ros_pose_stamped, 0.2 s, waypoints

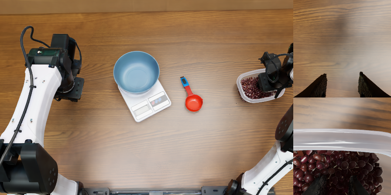R 389 -411 43, 19 5 -98, 17 -98 -2, 21. L 316 276 169, 2 21 -98, -12 -97 -21, 33. Camera 40 11 904, 34 1 -94, -1 -100 -2
right_pose: {position: {x: 0.3892, y: -0.4111, z: 0.0433}, orientation: {x: -0.991, y: -0.086, z: -0.099, w: 0.017}}
right_gripper: {position: 0.0206}
left_pose: {position: {x: 0.3162, y: 0.2757, z: 0.1691}, orientation: {x: -0.993, y: 0.061, z: -0.003, w: 0.105}}
left_gripper: {position: 0.0328}

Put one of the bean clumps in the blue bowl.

right_pose: {position: {x: 0.3829, y: -0.4079, z: 0.0262}, orientation: {x: -0.993, y: -0.081, z: -0.078, w: 0.027}}
right_gripper: {position: 0.0251}
left_pose: {position: {x: 0.3161, y: 0.2757, z: 0.1691}, orientation: {x: -0.993, y: 0.062, z: -0.003, w: 0.104}}
left_gripper: {position: 0.0317}
